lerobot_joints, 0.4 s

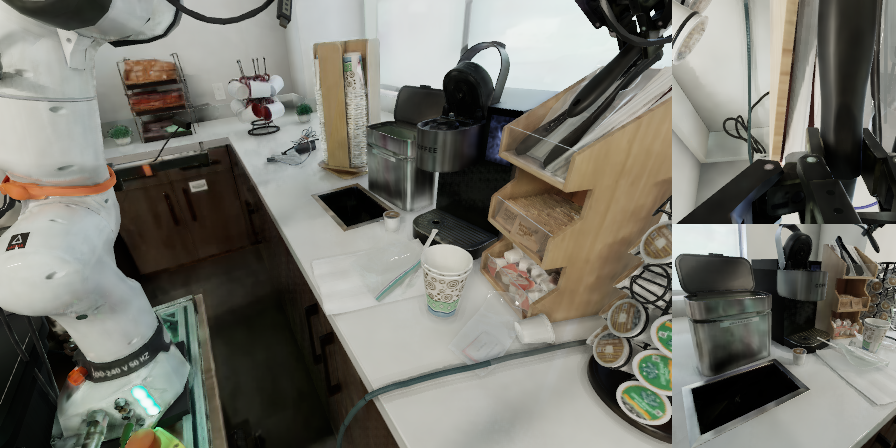R joints -3 15 -22 -79 17 127 -18, 728 -253 443, 57 -8 -82, 18 98 3, 25. Camera 199 -516 487, 32 80 -50, 91 -41 -9
{"j1.pos": -2.9, "j2.pos": 14.7, "j3.pos": -21.5, "j4.pos": -78.5, "j5.pos": 16.9, "j6.pos": 126.6, "j7.pos": -18.2, "grip.pos": 28}

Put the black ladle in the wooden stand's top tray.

{"j1.pos": -1.1, "j2.pos": 19.2, "j3.pos": -22.2, "j4.pos": -77.3, "j5.pos": 14.0, "j6.pos": 131.1, "j7.pos": -12.3, "grip.pos": 0}
